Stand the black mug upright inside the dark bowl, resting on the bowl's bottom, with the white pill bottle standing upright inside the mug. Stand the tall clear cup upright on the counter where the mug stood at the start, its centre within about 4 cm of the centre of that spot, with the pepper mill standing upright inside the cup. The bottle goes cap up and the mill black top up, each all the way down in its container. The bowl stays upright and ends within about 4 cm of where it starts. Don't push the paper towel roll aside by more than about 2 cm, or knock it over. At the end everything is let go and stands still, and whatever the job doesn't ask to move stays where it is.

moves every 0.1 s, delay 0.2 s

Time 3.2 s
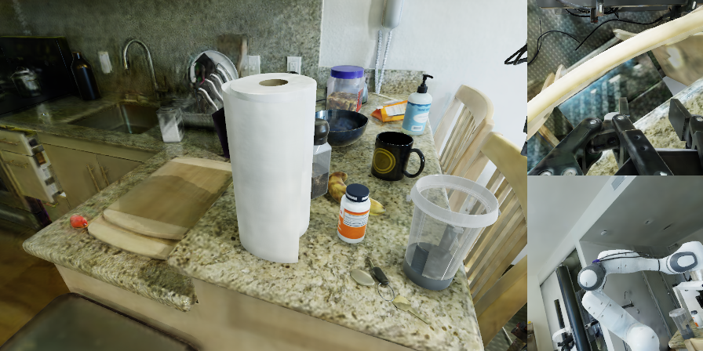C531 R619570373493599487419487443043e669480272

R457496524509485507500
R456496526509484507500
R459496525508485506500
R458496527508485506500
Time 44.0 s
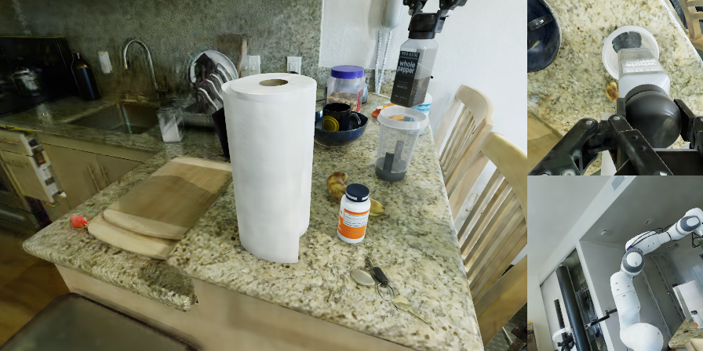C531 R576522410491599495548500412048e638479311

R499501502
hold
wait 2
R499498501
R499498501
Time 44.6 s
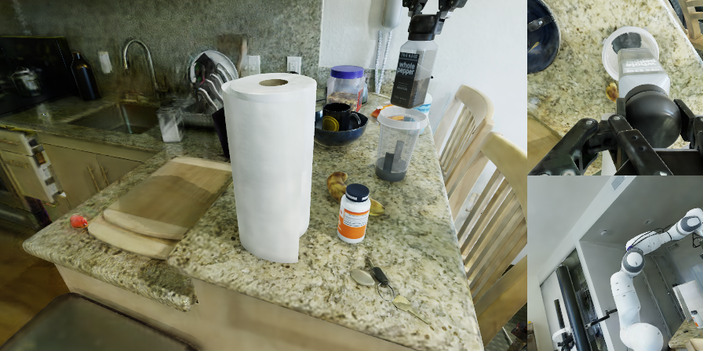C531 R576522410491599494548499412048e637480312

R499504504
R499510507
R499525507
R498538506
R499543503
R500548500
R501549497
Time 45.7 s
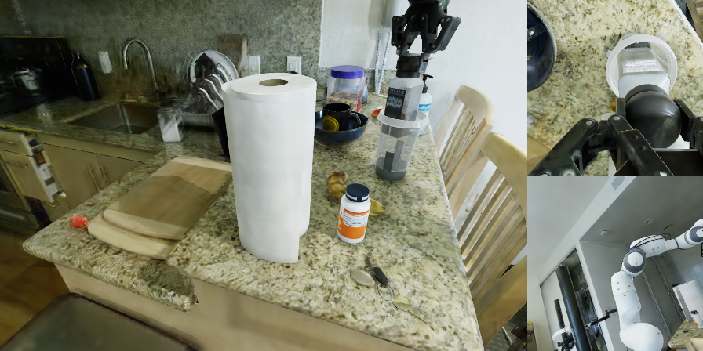C531 R575544414492599493545498411048e637480312

R503530491502497502490
R503521492502497502490
R502515492502497502490
R502510492502497502490
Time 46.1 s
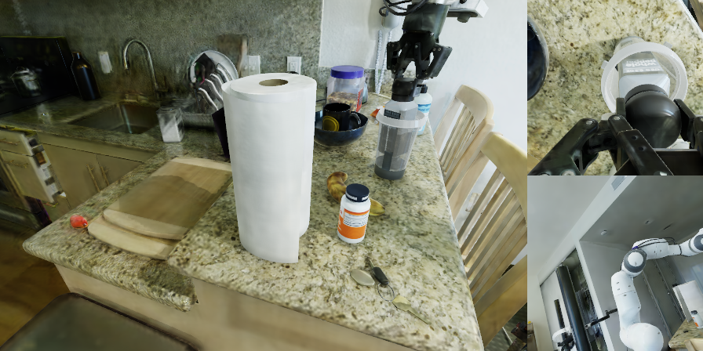C531 R575554414493600494545498411048e636480312

R502508492502497502490
R502507492501497502521
R502507492501497502521
R502507492501497502521
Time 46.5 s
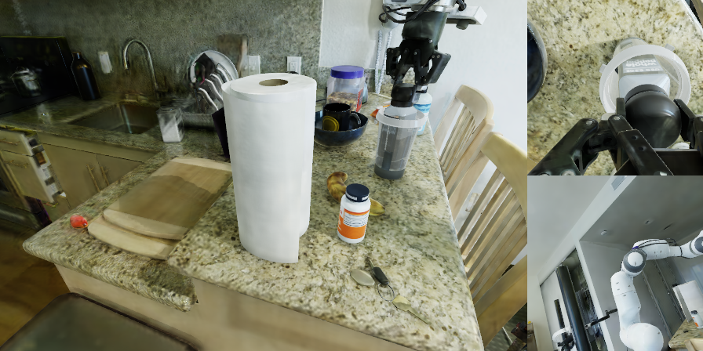C531 R576556414492600494545498411048e637480312

R502506492501497502514
R501505492501497502505
R501504492501497502500
R502503492
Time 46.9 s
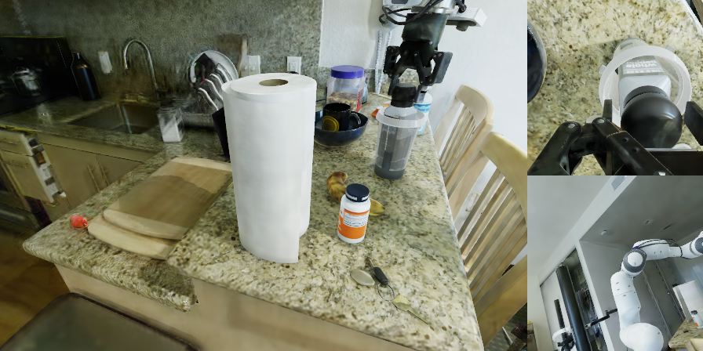C531 R576557414492600494546498411069e637480312

R502502494
R502500497
hold
hold
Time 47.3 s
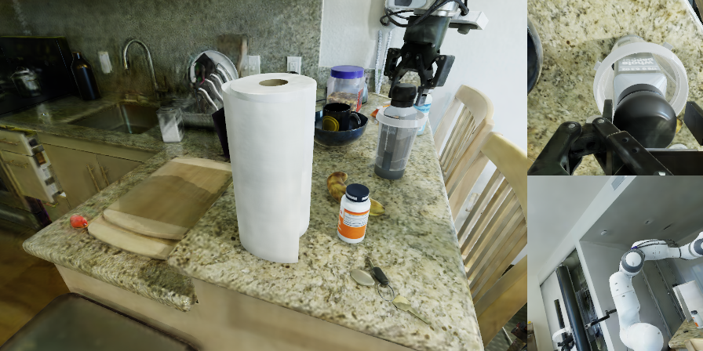C531 R576558412491599495548500412069e638479310

R501501502
R501493502
R500485502
R500467502
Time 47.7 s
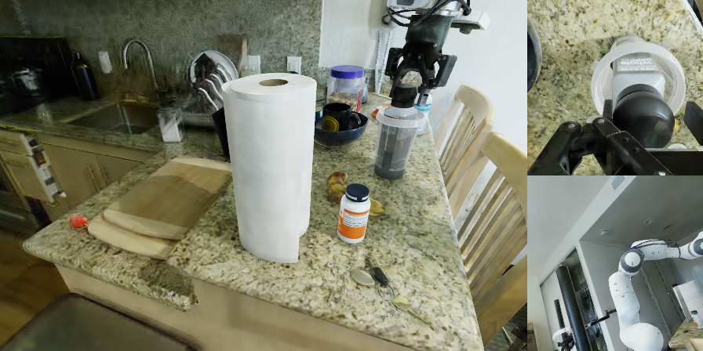C531 R576557411490599495548500412069e639479309

R500452501
R496448495499503499500
R492451490499507500500
R483469479499512501500
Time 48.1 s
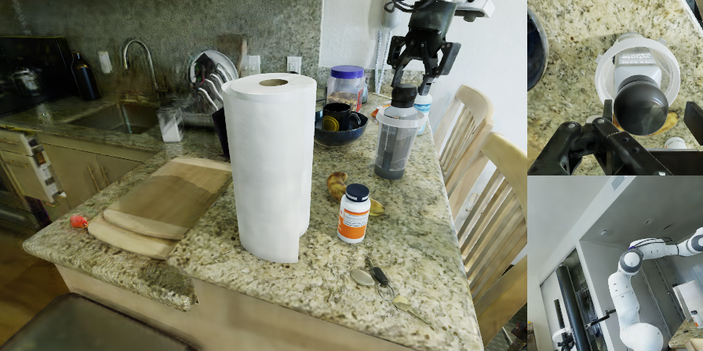C531 R576550412489599496548502412069e640478309

R476485470498516502500
R476496468498516502500
R474505465498517503500
R473510463499519505500
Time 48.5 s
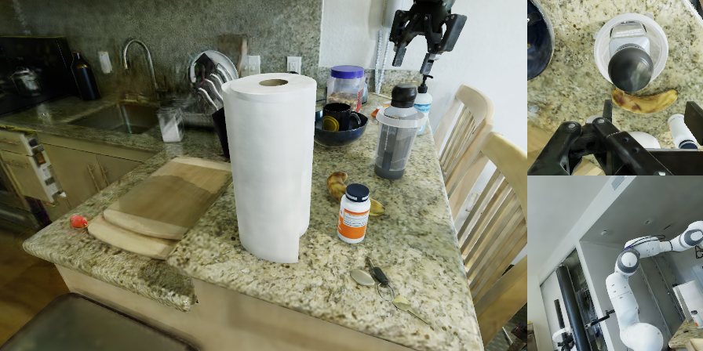C531 R571540406486599497540503408069e643477305

R476511467499518505500
R477513464499520506500
R477515462499522507500
R481512468499519506500
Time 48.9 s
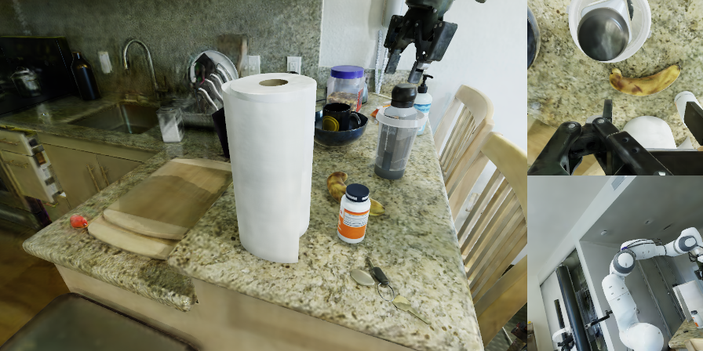C531 R563542397482598500524504403069e646476300

R481514465498519507500
R480516464498521508500
R484513470498518507500
R483515466498519507500
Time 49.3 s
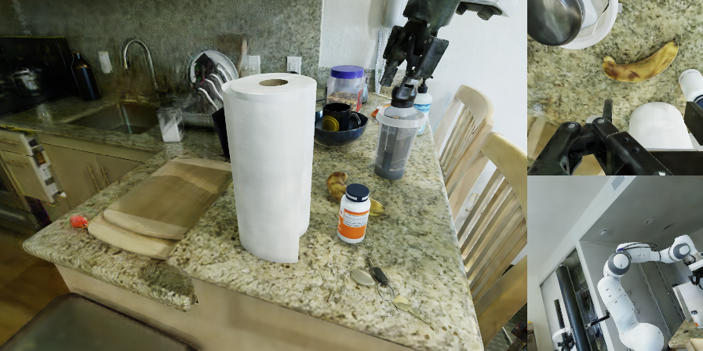C531 R557546388477597504506506400069e651476294

R482517464498521508500
R484514469498518507500
R484517466498519507500
R484518465497520508500
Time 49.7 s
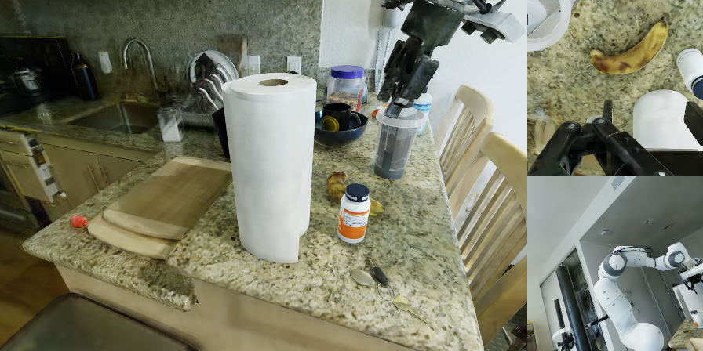C531 R552551380473596509488506401069e655476289

R486517468497518507500
R486519466497518507500
R487518467498517507500
R487517469498517506500
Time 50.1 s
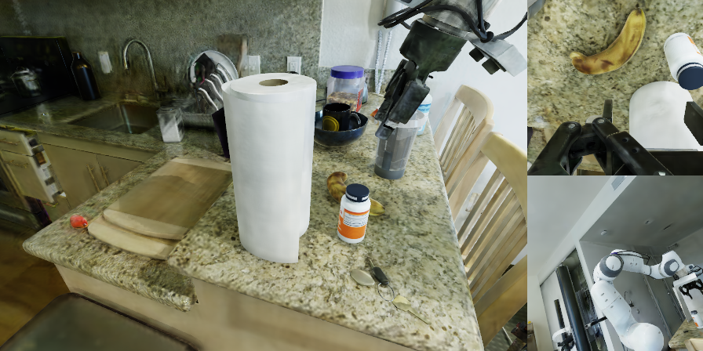C531 R547558369469594515470505405069e658477283

R490514474498514505500
R492511479498512504500
R494508485498510504500
R495506488498509503500
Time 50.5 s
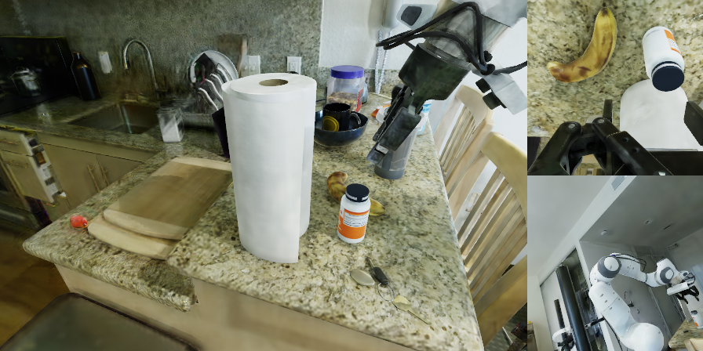C531 R544563361467593519459504409069e659477280

R496504491498507502500
R496503492498506502500
R496502493498506502500
R496502494498506502500
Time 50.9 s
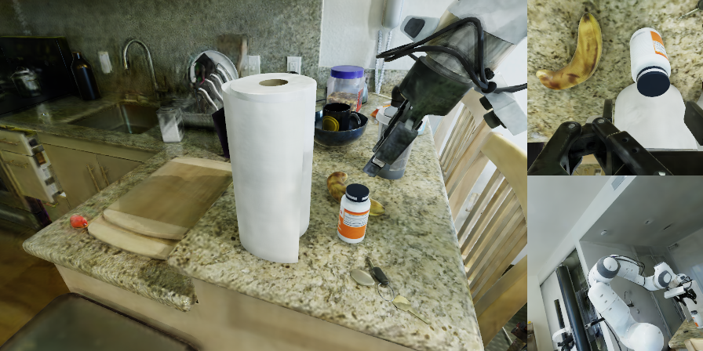C531 R542566357466592520454502411069e659477279

R496502493498506502500
R497501495498505501500
R498500497499505501500
R499498500499504501500
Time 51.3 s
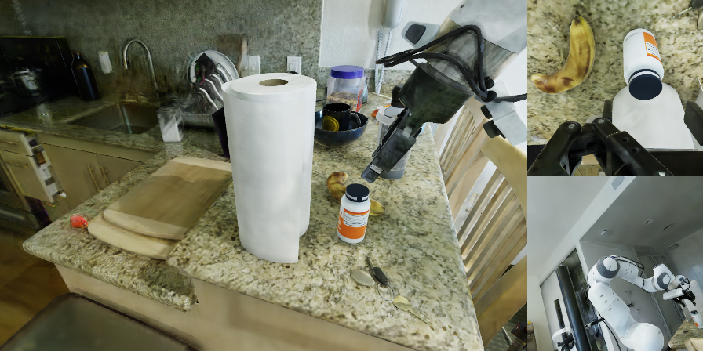C531 R541567355465591521451501413069e659477278

R499498501499503501500
R500497501499503500500
R500497501498503500500
R499497501
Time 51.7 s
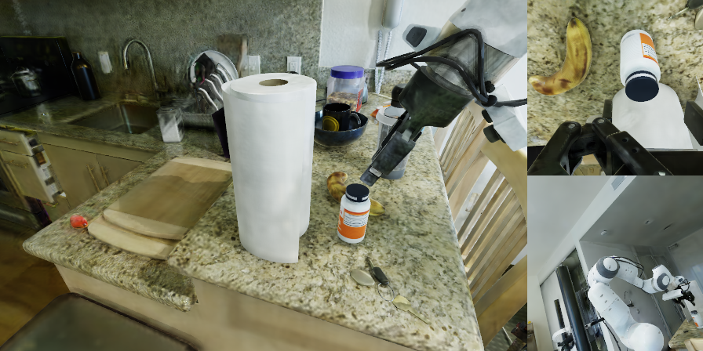C531 R541568354465591521450501414069e659477278

R499498501
R499498500
hold
hold
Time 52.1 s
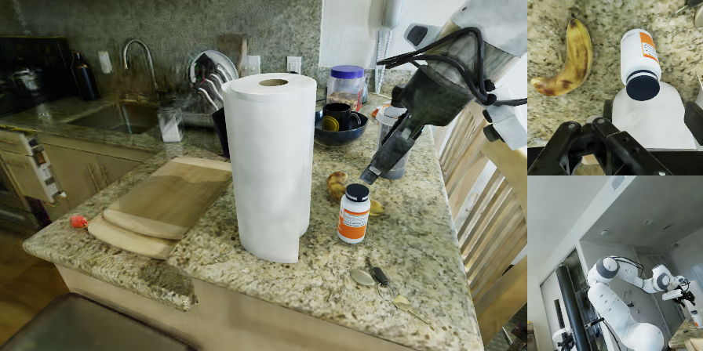C531 R541567354465591522448500415069e659477277

hold
hold
hold
hold
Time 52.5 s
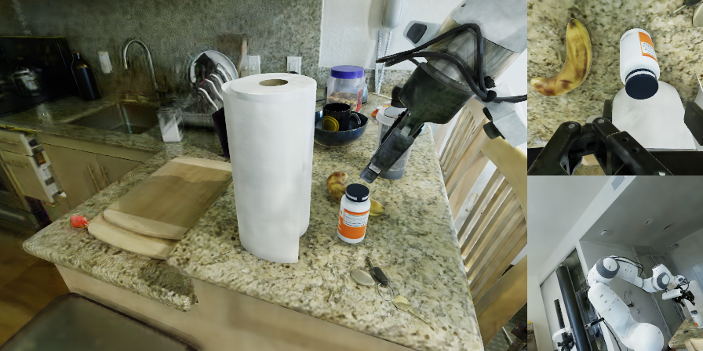C531 R541567354466591521448500415069e659477277

hold
R492514505
R485527509
R485535509
R486538508
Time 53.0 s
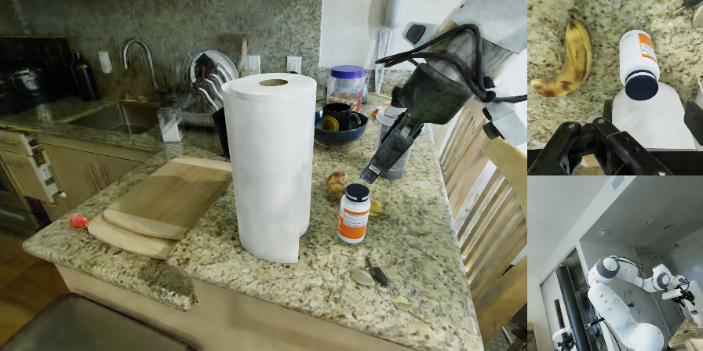C531 R541568354466592521448500415069e658477278

R490533505
R493526503
R496518501
R498512500503500502500
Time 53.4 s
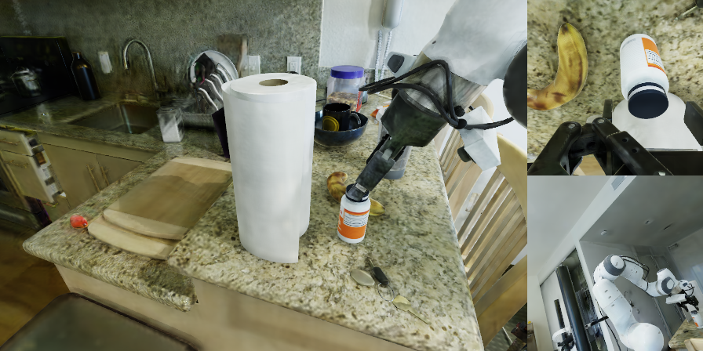C531 R538577356467592519447499415069e652476284

R499507500503500502460
R500505499503500502460
R500503499502500501460
R500503500502500501460
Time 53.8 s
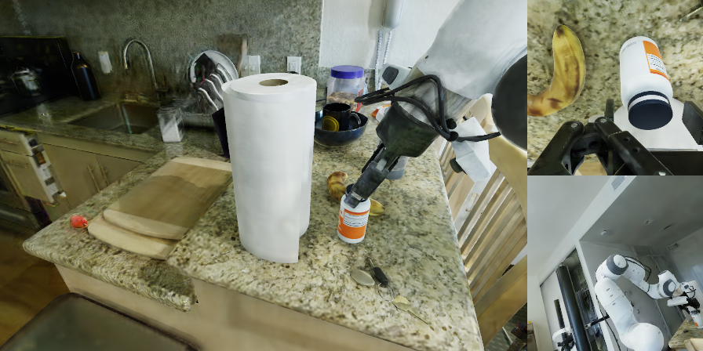C531 R537581356467592519448499415061e650476285

R501503500502500501460
R501503500502500501461
R501503499502500501461
R501503499501500501461
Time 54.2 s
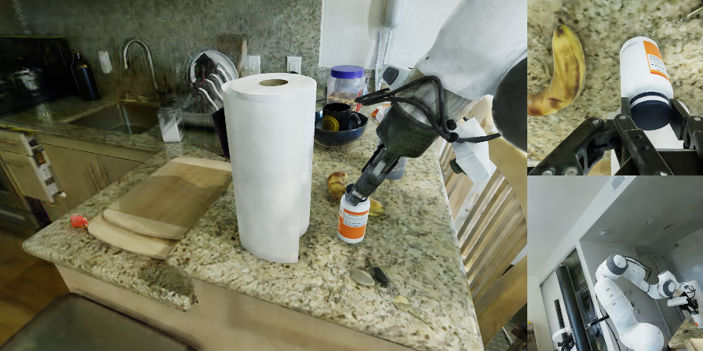C531 R537581356466592520448499415040e650476285

R502503499
R503503499
R503503498
R503503498
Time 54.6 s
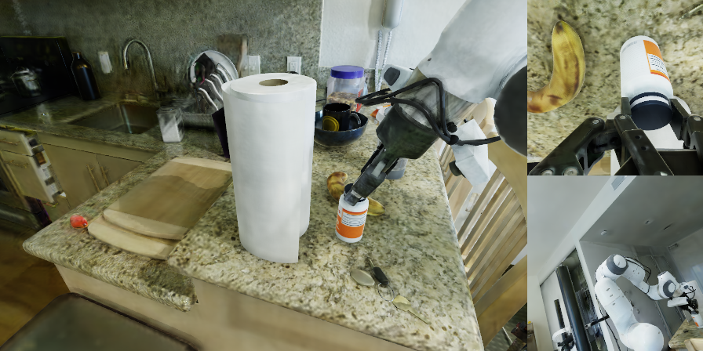C531 R536581357465591521448500415040e650476285

R503495499
R503487500
R504472508
R505457516499501499490
R505445535
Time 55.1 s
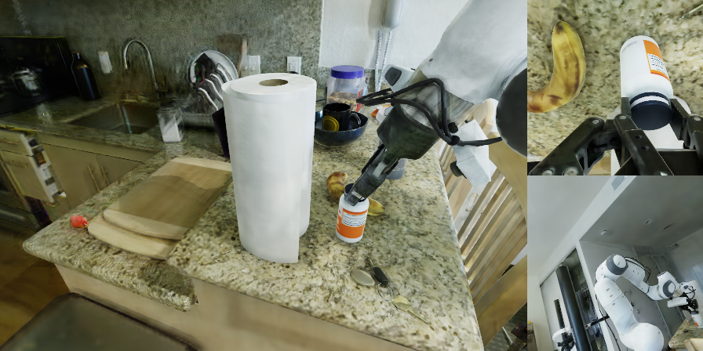C531 R537581356465591521447500415039e650476285

R505439551501501500490
R505447556501501500490
R504458556
R502468552500500500490
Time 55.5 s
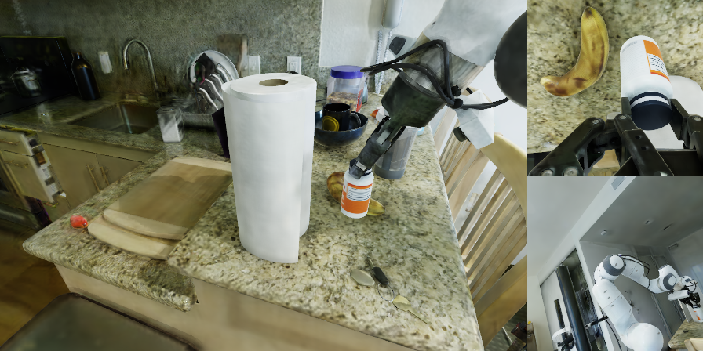C531 R540568368466591523444500417039e652476284

R497478537
R495481538
R495481541499498499490
R497479548499499499490
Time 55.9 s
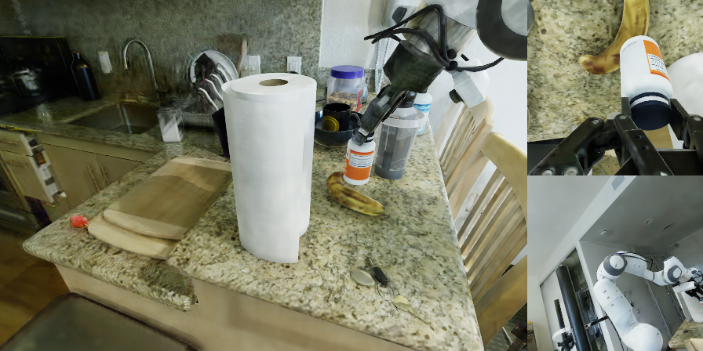C531 R543563379466591524442500419039e651476287

R496481540
R496481542
R496481544499499500490
R497479549
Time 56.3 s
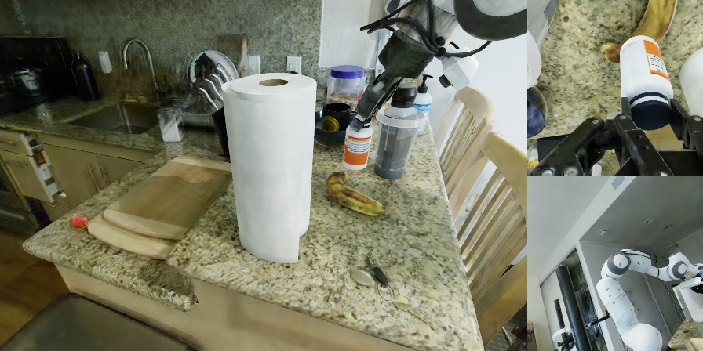C531 R544560389467591524441500419039e648476291

R496482539
R495482541499499500490
R494482542
R495480548499499501490
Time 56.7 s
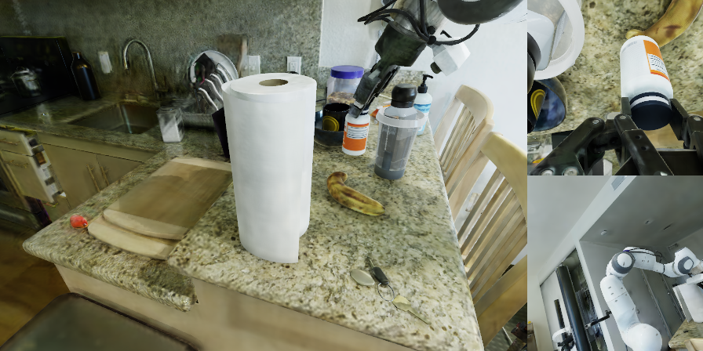C531 R546558401469592525439501421039e644476297

R494482539
R494483541499499501490
R494483543
R494481549499499502490
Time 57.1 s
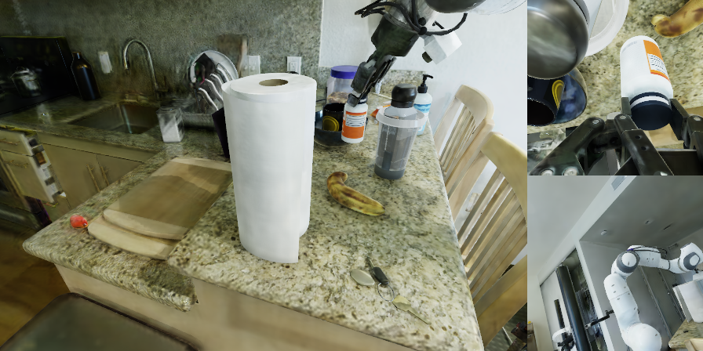C531 R548555412470592526438502422039e641477302

R493483540
R493484542499499502490
R493484543
R493482549499499501490
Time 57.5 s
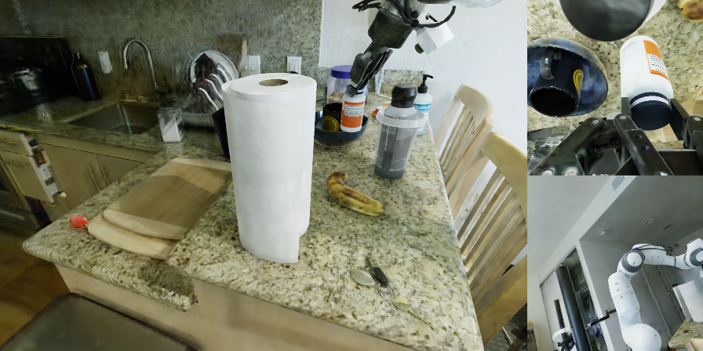C531 R549553423470592527436502423039e637479308

R493484540
R492484542
R492484544499498502490
R493483550499498502490
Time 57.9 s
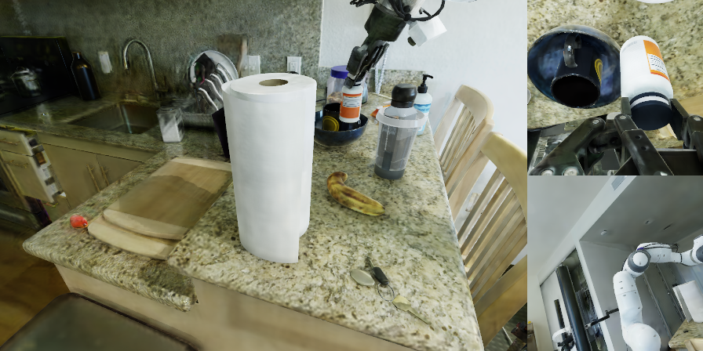C531 R551552434471592527434502425039e633481315

R492485540499498502490
R492486542
R491487542499497502490
R491486542500497502490
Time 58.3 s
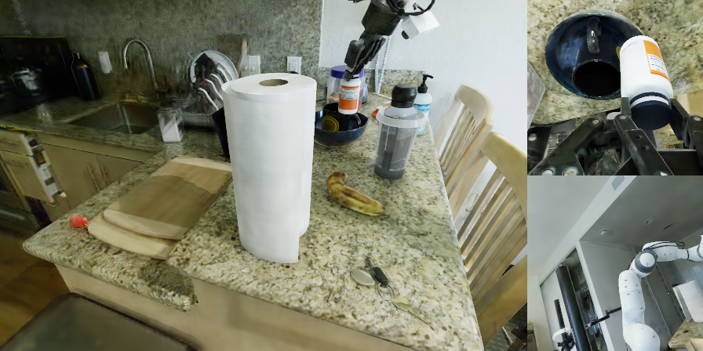C531 R552550445471592527433501426039e630485323

R491486540500497502490
R490488529500497501490
R489490524500497501490
R488491520500497502490
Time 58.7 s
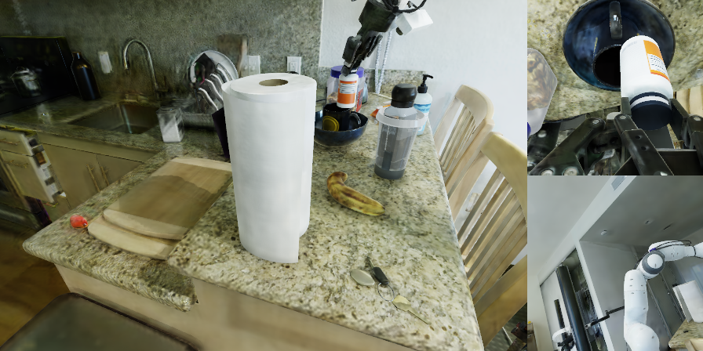C531 R553549456472592527432501427039e627490330

R489491518500497502490
R490491517500497502490
R491491515500496502490
R491491514500496501490
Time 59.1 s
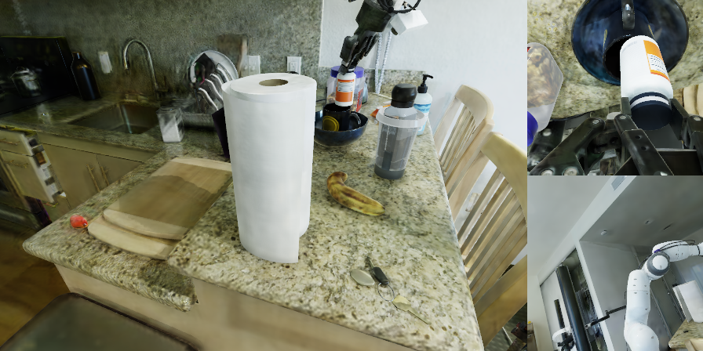C531 R553550461472592528431501427039e625493334

R491491513500496501490
R490491513500496502490
R490491511500496502490
R490491508500496502490
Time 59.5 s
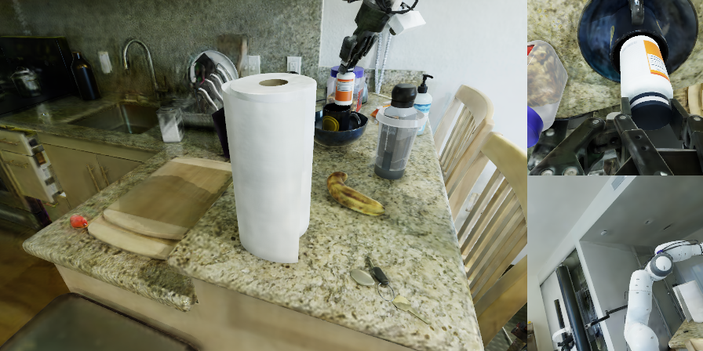C531 R553550464472592527431501427039e624496337

R490490505500496501490
R489489502500496501490
R489489501500496501490
R490489501501496501490
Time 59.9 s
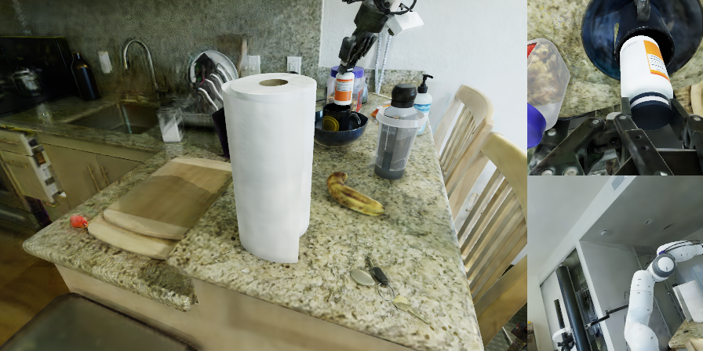C531 R553551466472592527431500428039e623497339

R491490502501496501490
R493492502
R495495502
R497498501
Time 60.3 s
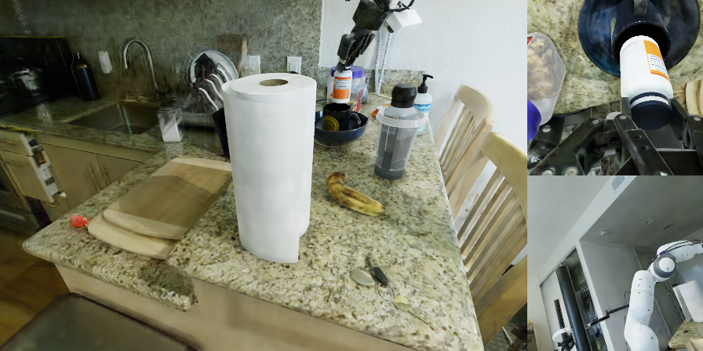C531 R552549466470592526433500426039e623498340

hold
hold
hold
R502499500
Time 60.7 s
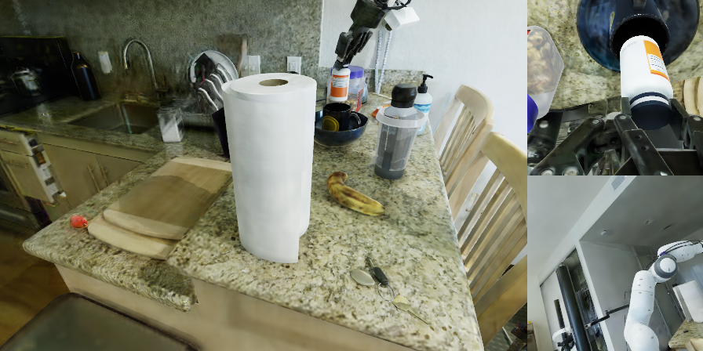C531 R550548467470592526434500425039e622499341

hold
hold
hold
hold
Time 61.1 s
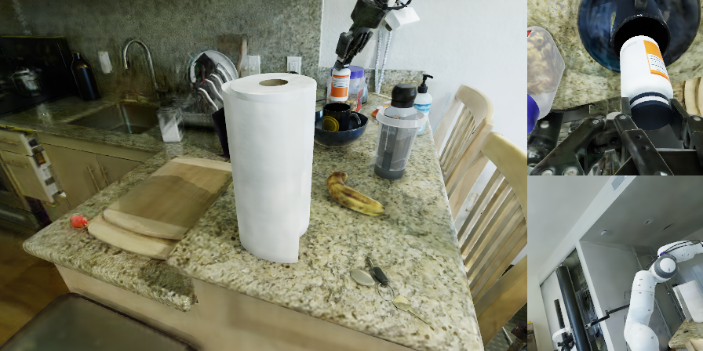C531 R551548467470592526434500425039e622500341

R498507500
R495514501
R495529501
R496542501
R497549501
R498552500
R498552498
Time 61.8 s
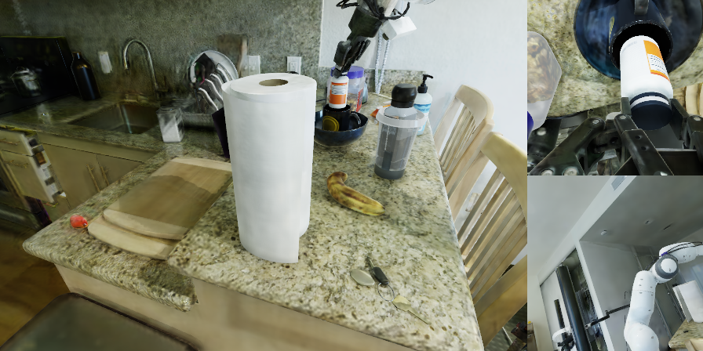C531 R550556467470592525434500425039e621500341

R498539497
R498532496
R497526496
R497521496
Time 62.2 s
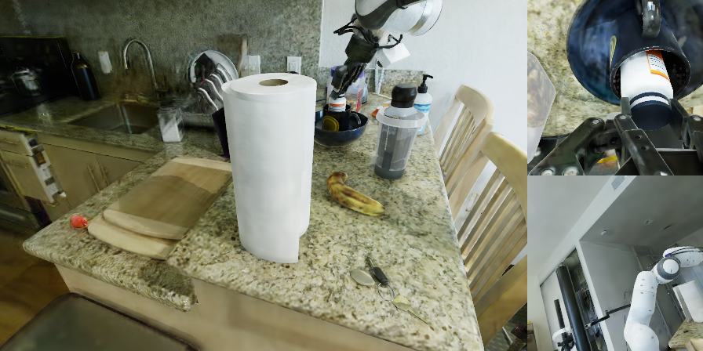C531 R550571468471592525434500425039e620502343

R497518496
R497514497
R497511497
R497507497501500502514
